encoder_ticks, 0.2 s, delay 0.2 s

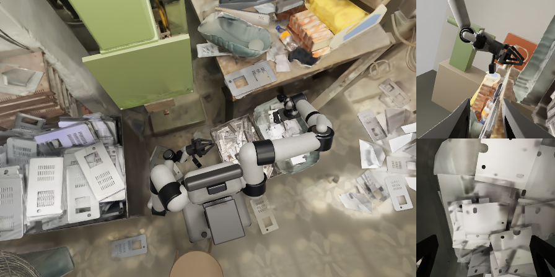R joints -53 86 -73 -90 74 49 -17, 273 -473 10, 2 8 -100, 6 -99 -8, 88. L joints 23 27 -19 -108 -63 -78 4, 229 -59 51, -2 -95 32, -37 -29 -88, 30. Camera -88 42 1302, 27 -7 -96, -26 -97 0
1448,3025,1212,1020,2893,2605,1853,88,2312,2351,1835,818,1329,1162,2092,30

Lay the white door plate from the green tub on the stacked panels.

1529,3065,1250,976,2886,2591,1871,90,2312,2351,1835,818,1329,1162,2092,30
